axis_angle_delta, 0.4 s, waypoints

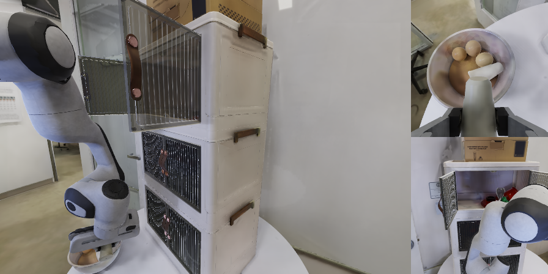R 389 194 128, 7 39 -92, 83 -53 -16, 33. Camera 82 -322 629, 90 40 -20, 41 -91 1

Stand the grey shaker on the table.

position: -0.1 -3.8 -1.9; rotation: 0.65 -0.67 -0.36 28.8; gripper: 1.4
